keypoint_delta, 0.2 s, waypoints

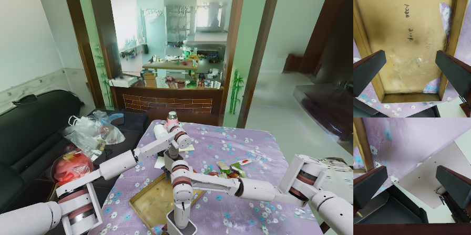R 15 668 236, -1 100 -1, 69 0 -73, 78. L -7 665 488, 0 100 1, 68 1 -73, 78. Base. Head 0 32. Camera 742, 0 52 85, 100 -1 0

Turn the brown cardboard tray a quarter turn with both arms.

R500500500500500500500499500 L500500500500500500500500500 B510500503
